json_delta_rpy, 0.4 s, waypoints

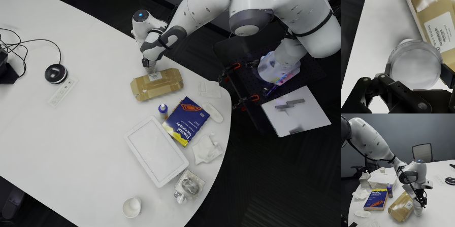R 572 -358 117, 0 0 -100, 55 84 0, 80. Camera 698 256 1096, -11 -26 -96, -92 39 0

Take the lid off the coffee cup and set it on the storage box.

{"arm": {"position": {"x": -0.4, "y": -4.5, "z": 6.2}, "rotation": {"roll": 0.0, "pitch": -0.1, "yaw": 0.0}, "grip": 0.80}}
